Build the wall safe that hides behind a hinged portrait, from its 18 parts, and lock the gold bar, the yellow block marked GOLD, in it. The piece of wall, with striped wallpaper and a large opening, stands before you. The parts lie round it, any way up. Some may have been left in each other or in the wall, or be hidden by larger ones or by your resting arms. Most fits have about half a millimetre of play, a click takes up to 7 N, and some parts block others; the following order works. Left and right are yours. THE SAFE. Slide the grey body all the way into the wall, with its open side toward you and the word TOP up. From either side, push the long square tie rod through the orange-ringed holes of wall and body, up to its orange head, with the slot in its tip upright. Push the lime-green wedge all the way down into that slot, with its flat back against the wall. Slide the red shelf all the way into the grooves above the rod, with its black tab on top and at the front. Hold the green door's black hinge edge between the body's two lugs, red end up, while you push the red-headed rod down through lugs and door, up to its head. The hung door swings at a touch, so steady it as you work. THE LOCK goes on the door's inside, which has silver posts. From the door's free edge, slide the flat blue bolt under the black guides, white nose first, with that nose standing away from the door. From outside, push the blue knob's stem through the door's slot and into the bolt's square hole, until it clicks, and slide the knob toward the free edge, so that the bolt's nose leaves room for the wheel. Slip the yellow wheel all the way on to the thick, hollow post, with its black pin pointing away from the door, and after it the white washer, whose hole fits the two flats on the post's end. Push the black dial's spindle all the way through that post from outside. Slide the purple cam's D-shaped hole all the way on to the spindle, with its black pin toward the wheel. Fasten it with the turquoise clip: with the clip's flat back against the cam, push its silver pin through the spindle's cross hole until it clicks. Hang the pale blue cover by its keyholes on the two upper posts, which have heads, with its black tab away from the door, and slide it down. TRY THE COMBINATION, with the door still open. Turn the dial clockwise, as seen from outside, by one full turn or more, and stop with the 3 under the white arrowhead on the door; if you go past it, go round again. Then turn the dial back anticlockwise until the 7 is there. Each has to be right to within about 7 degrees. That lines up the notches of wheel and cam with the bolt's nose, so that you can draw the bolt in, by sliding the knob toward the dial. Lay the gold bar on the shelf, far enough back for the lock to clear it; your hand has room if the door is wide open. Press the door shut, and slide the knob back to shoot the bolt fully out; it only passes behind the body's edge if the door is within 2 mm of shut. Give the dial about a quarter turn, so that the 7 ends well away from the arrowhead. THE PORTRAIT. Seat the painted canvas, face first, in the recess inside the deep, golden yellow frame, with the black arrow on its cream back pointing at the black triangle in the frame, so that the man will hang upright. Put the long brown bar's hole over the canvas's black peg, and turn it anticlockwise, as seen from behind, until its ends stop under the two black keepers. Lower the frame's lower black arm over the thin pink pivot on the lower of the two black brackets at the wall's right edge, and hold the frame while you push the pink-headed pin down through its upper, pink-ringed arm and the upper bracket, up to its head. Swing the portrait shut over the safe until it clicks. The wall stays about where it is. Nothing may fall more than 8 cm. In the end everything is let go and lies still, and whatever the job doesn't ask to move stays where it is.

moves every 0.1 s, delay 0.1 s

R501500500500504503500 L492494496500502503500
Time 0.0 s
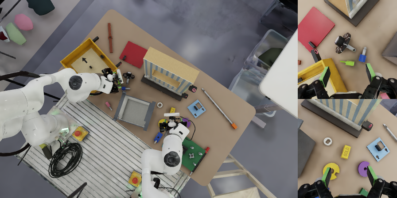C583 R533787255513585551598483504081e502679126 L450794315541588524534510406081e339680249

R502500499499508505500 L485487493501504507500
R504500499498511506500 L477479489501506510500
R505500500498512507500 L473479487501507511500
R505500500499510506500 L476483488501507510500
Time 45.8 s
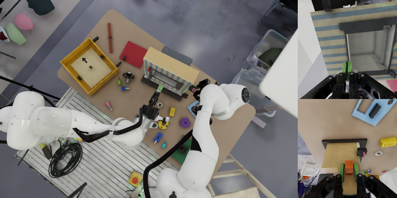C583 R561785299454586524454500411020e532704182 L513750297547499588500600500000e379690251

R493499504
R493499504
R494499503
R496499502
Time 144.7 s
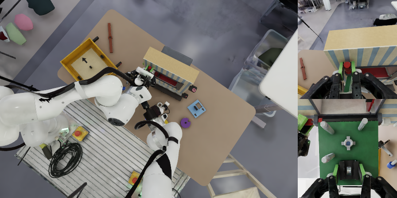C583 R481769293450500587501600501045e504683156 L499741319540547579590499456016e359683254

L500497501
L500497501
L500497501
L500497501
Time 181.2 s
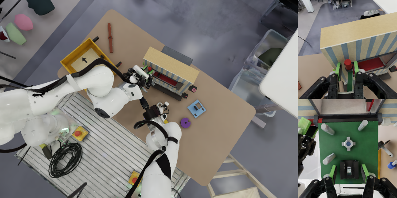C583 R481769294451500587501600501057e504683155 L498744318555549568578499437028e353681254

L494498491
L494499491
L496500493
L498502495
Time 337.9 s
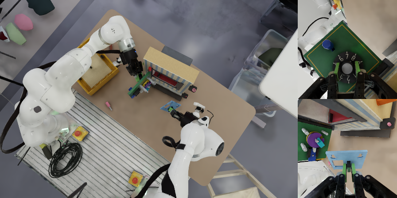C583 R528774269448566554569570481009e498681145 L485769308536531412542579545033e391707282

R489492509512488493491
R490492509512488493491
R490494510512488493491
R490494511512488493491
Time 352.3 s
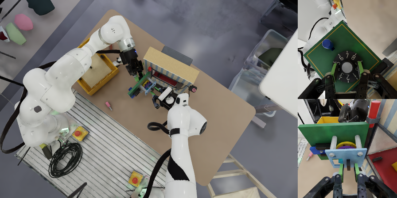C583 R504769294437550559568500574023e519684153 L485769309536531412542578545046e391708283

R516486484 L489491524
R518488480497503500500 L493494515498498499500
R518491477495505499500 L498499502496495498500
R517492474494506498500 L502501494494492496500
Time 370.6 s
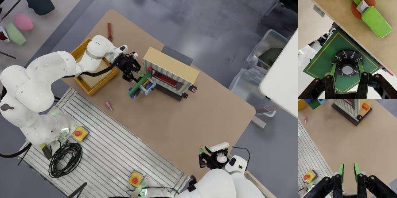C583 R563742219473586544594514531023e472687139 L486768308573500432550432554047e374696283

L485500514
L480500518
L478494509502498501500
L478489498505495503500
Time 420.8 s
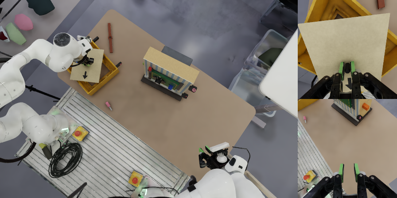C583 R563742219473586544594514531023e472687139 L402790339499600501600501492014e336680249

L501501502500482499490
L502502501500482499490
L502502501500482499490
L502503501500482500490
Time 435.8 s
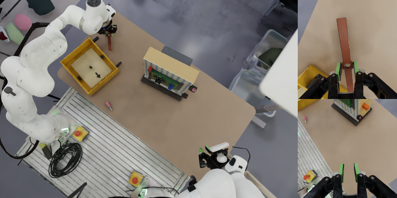C583 R563742219473586544594514531023e472687139 L431805393500600500599500510028e369702297

L496464492500512500490
L495462489500516500490
L491463486500518500490
L489462484500518501490
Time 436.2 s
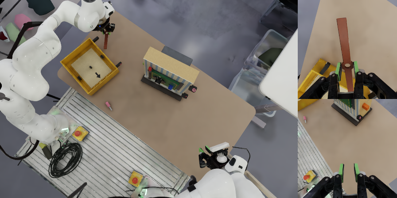C583 R563742219473586544594514531023e472687139 L430790390501600500599499490028e366697291

L487463480500518500490
L487464477500518500490
L484470474500518500490
L484474472500518500490
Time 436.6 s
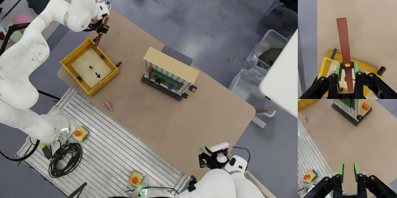C583 R563742219473586544594514531023e472687139 L425774381501600500593499463028e359690281

L484483470500517500490
L483489470500517500490
L488495480500511500490
L488500480500510500490
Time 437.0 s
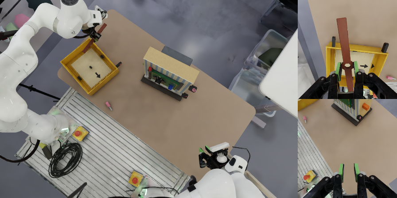C583 R563742219473586544594514531023e472687139 L418767369500600500581500442028e353684269

L486504476500515500490
L488504477500511499490
L488506479501510499490
L487513478500514500490
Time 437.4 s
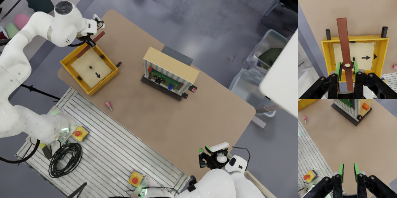C583 R563742219473586544594514531023e472687139 L413768360501600499570499428028e348681260

L487514479500511500490
L488514480501511499490
L488518480501514500490
L490520481500511500490
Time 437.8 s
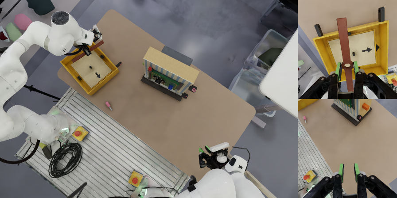C583 R563742219473586544594514531023e472687139 L408774351500600499555499417028e343681253

L491520484501512500490
L490523485501515500490
L491523487501511500490
L494524491501507499490
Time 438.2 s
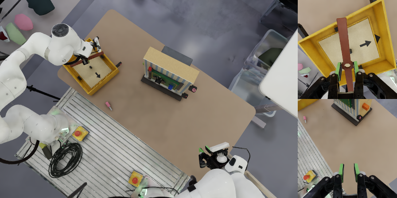C583 R563742219473586544594514531023e472687139 L404783343500600499539499408028e340680249

L496524495500505500490
L496527494500504500490
L499517498500503500490
L500512500
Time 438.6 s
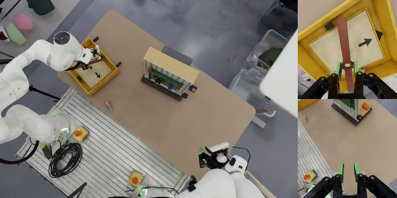C583 R563742219473586544594514531023e472687139 L402793340500600499532499405028e340680249

L501512501
L501515502
L501508502
L500505502
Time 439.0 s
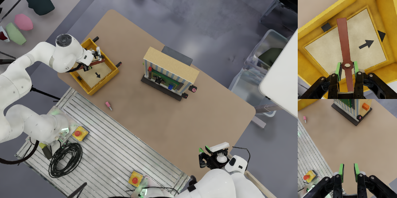C583 R563742219473586544594514531023e472687139 L402798340500600499532499405028e341680251

L500505501
L500508501
L501508502
L501507502
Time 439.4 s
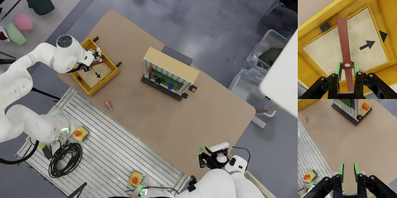C583 R563742219473586544594514531023e472687139 L402801340500600499532499405028e342680252

L501506501
L500504501
L500501502
hold
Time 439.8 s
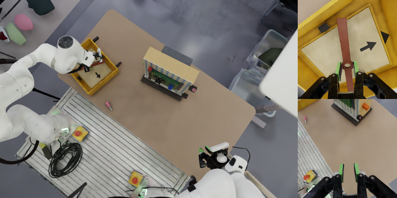C583 R563742219473586544594514531023e472687139 L402803340501600499532499405028e343680253

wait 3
L500504501
L500507501
L501508501
L500505500
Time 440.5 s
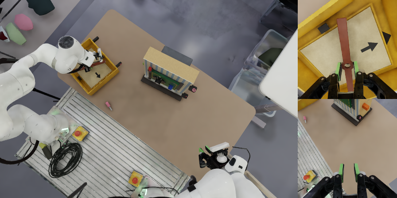C583 R563742219473586544594514531023e472687139 L402804340500600499531499405028e343681254

L500503500
L500503500
L500504500
L500504500
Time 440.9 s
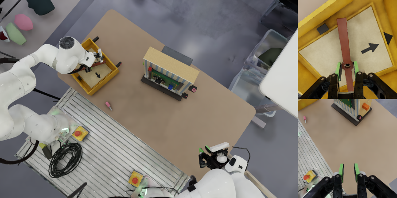C583 R563742219473586544594514531023e472687139 L402806340500600499531499405028e344681255

L500504500
L500502500
hold
hold
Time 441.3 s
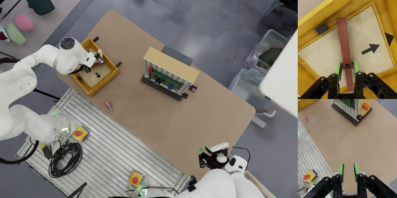C583 R563742219473586544594514531023e472687139 L402807340500600499531499405028e344681256

hold
L500504500
L500507500
L500507500
L500506501
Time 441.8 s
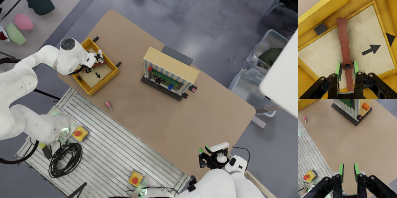C583 R563742219473586544594514531023e472687139 L402809340500600499531499405028e345681256

L500505500
L500506500
L500506500
L500504500
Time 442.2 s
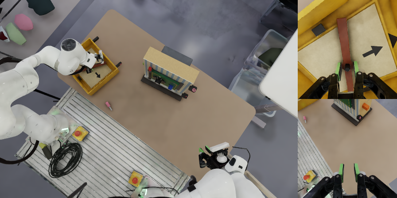C583 R563742219473586544594514531023e472687139 L402811340500600499531499405028e346681258

L500503500
hold
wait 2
L500501500500498500490
L500500500500496500490
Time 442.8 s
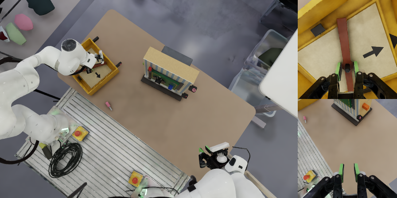C583 R563742219473586544594514531023e472687139 L402811340500600499532499405028e346681258

L500500500500492500490
L500500500500489500490
L500500500500489500490
L500500500500489500490
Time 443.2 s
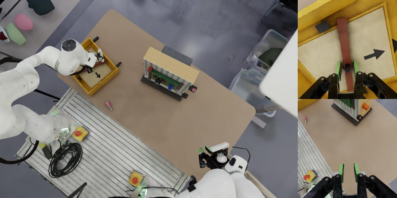C583 R563742219473586544594514531023e472687139 L402811340500600499543499410028e346681258

L500500500500490500490
L500500500500492500490
L500500499500493500490
L500500499500494500490
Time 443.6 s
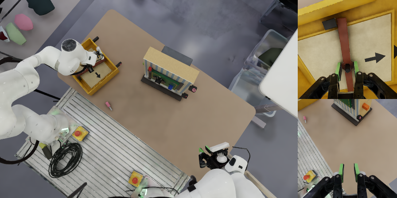C583 R563742219473586544594514531023e472687139 L402811340500600499555499416028e346681258

L500500499500494500490
L500500499500494500490
L500500499500495500490
L500500499500495500490
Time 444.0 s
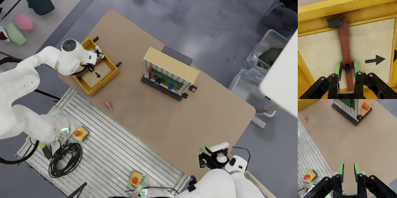C583 R563742219473586544594514531023e472687139 L402811340500600499562499421028e346681258

L500500499500495500490
L500500499500495500490
L500500499500495500490
L500500499500496500490
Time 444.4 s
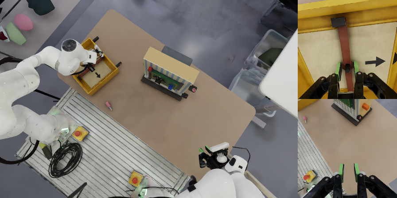C583 R563742219473586544594514531023e472687139 L402811340500600499567499425028e346681258

hold
hold
hold
hold
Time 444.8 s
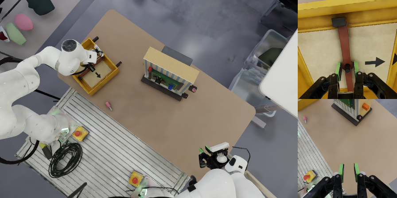C583 R563742219473586544594514531023e472687140 L402811340500600500568499427028e346681258

R493503508496498502500 L499500499500499500514
R485505515492496504500 L499500499500499500512
R480507523488493504500 L500496499499500500512
R479506523488493503500 L501491501500501499506
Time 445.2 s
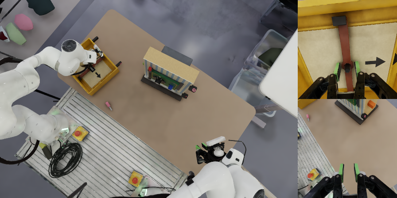C583 R558744223468588536592519534023e475686140 L402812340500600499569499428037e346681258

R483505519490494503500 L501489501
R482505518490494502523 L499485499
R480507520489494501523 L499480499
R479508524489494500520 L500475500
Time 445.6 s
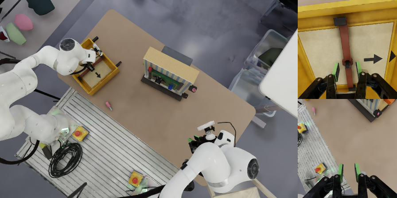C583 R549747231462591519588528539031e482683143 L402807340501600500569499428040e344681255

R479508523490494499511 L500475500
R480508522491494498500 L500476500
R479508523491494498500 L500475500
R478509523492495497500 L500484500
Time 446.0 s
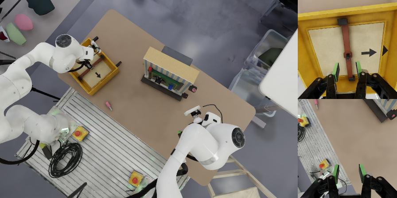C583 R539751241463593502584533543046e490682146 L402797340501600500569499428040e342680250

R479509523492495497500 L501495499
R479510523493495497500 L501502500
R478509523494495496500
R478510522495496496500
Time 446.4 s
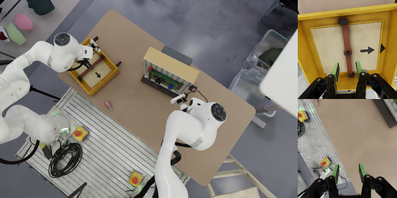C583 R529755250468594489582534545046e503682149 L402794340501600500569499428040e341680249

R478510520495496496500
R478511520496497496500
R478512520497497496500
R476510520497496495500e526516524
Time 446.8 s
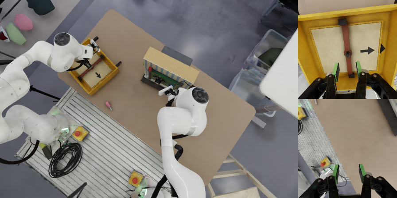C583 R519760258473594481581533548046e524685153 L402794340501600500569499427040e341680249

R474509519497497495500e517516526
R476511518497498496500
R477513518497497496500
R474512516498497495500
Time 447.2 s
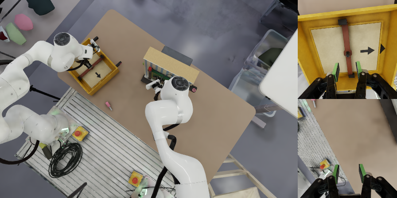C583 R508765266480595476581529551046e531691163 L402794340501600500569499427040e341680249

R473512516498498495500
R475512515499498495500
R473513515499498496500
R473514514499499496500
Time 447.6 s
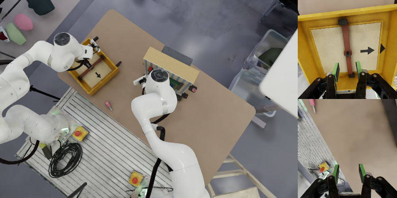C583 R495771272488596474581525553046e530697173 L402794340501600499569499427040e341680249

R474514513499499496500
R473513512499498496500
R472513511500498496500
R472514511500499495500
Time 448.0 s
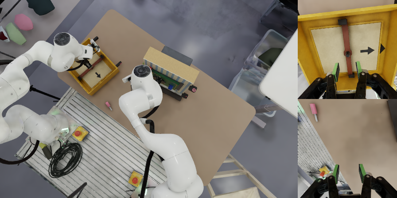C583 R483777277494596472581521555046e525703182 L402794340501600499569499427040e341680249

R472515510500499496500
R472516509500499496500
R473515509501500496500
R472515507501500496500
